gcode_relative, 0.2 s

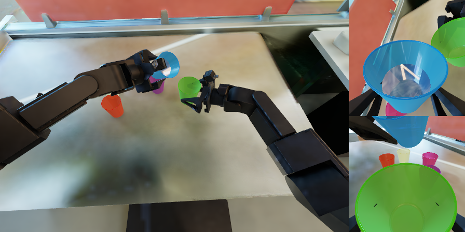R 574 -23 152, 35 90 -26, 93 -36 0, 69. L 605 76 240, 67 -59 -44, -69 -30 -66, 67. Base. Camera 219 26 602, 50 0 -87, -1 -100 0

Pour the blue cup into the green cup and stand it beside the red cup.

T1 G91 G1 X2.6 Y4.9 Z-0.3 A0.1 B-0.2 C-0.7 S61.8
T2 G91 G1 X-2.6 Y13.6 Z-4.2 A-2.0 B1.3 C0.4 S60.2
M100 (base) 0.0 0.0 0.1
